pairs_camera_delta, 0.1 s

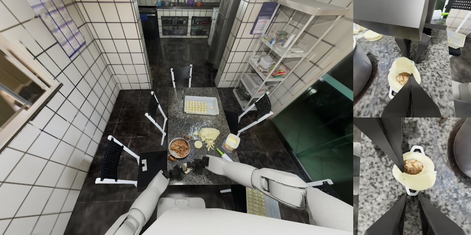R 139 435 967, -42 55 72, -5 -80 59, 24. L 77 442 940, 80 9 59, 33 76 -56, 0. Base. Camera 1050, 1 -59 -80

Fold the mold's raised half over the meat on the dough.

R: position x=+0 y=-3 z=+0 rotation rx=-0.1 ry=-3.4 rz=-3.1 grip=-2 | L: position x=-1 y=+7 z=-3 rotation rx=-0.4 ry=-0.6 rz=-1.1
